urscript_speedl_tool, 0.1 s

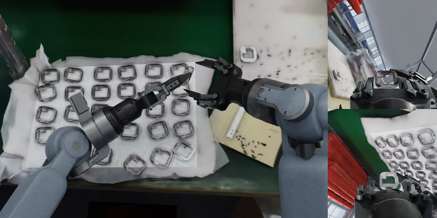R 62 773 455, -59 57 57, -41 40 -82, 60. L 46 786 464, 85 -15 51, 13 -87 -48, 49. Camera 989, 0 90 44, 100 0 0

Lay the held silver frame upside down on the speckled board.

speedl(in_tool([-0.002, -0.003, 0.024, 0.00, 0.00, 0.00]), a=5) # right
rq_move(105) # right
speedl(in_tool([-0.004, -0.005, -0.003, 0.02, -0.05, 0.04]), a=5) # left
rq_move(167) # left
